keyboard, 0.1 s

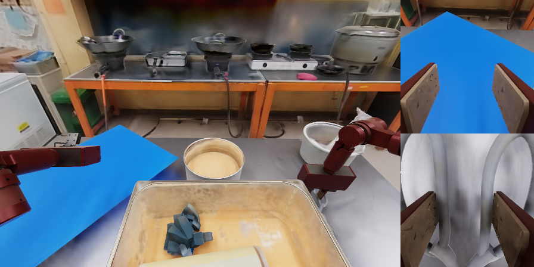R 404 577 440, 2 100 10, 100 -1 -10, 38. L -333 365 434, 0 57 82, 100 0 1, 41. Base. Camera 615, 0 57 82, 100 1 0

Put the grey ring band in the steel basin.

R> r27 e2 x18
